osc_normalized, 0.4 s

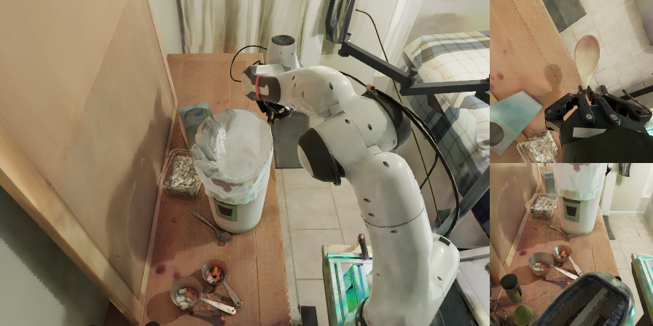R 271 -675 109, 4 -15 -99, -90 43 -10, 15. Camera 337 303 941, 2 -67 -74, -100 -3 0

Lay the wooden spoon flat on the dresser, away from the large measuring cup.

[0.196, -0.177, -0.105, 0.023, -0.120, 0.108, 0.99]
